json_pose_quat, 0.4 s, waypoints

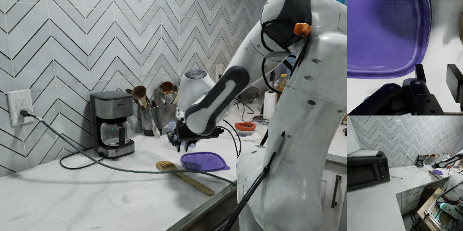R 401 381 69, 34 29 -89, -66 75 -1, 27. Camera -535 -57 483, 86 44 -26, 45 -89 0
{"arm": {"position": [0.401, 0.381, 0.069], "rotation": [0.217, -0.347, 0.909, 0.075], "gripper": 0.027}}

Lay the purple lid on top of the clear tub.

{"arm": {"position": [0.396, 0.372, 0.054], "rotation": [0.209, -0.341, 0.913, 0.076]}}
